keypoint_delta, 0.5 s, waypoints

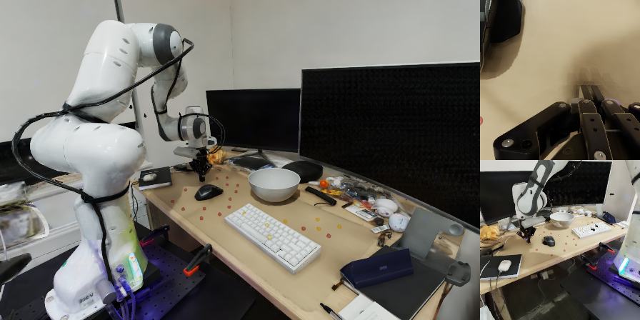R -202 482 1084, 1 100 1, -82 0 57, 7. Camera 503, -1 34 94, 100 4 0

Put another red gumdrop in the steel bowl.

R637380427494500500505500493
